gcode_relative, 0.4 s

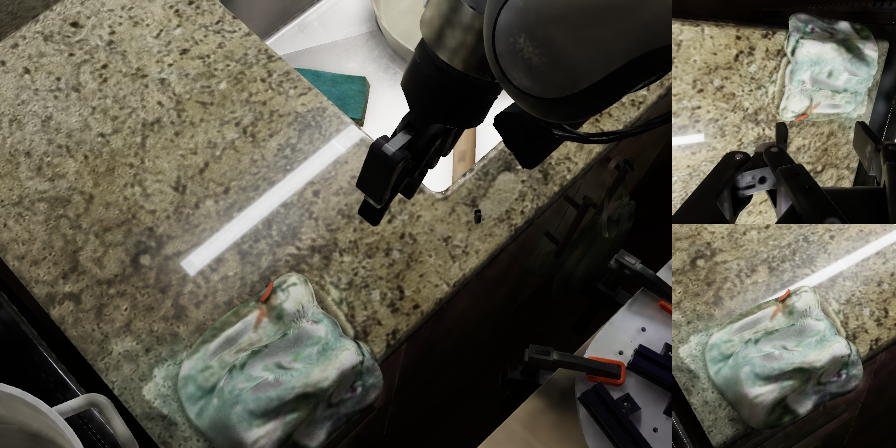R 272 -328 182, 45 1 -89, 89 11 45, 54. Camera 546 -98 877, -29 -32 -90, -74 68 0

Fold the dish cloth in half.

G91 G1 X17.7 Y-3.3 Z-39.8 A1.4 B-3.0 C-1.1 S47.2
